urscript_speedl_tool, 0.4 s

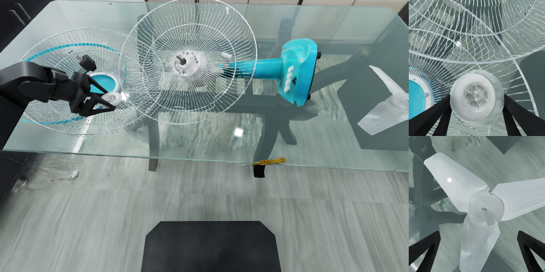R 634 357 380, 21 93 31, 70 8 -71, 99. L -289 414 362, 58 76 30, 49 -4 -87, 62. Base. Camera 488, 0 86 50, 100 1 0

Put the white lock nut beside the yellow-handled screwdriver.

speedl(in_tool([0.010, 0.005, 0.030, -0.20, -0.03, -0.04]), a=5) # right
rq_move(1) # right
speedl(in_tool([0.030, 0.011, -0.095, 0.01, -0.02, 0.01]), a=5) # left
rq_move(166) # left
set_base([0.000, 0.000, 0.013])
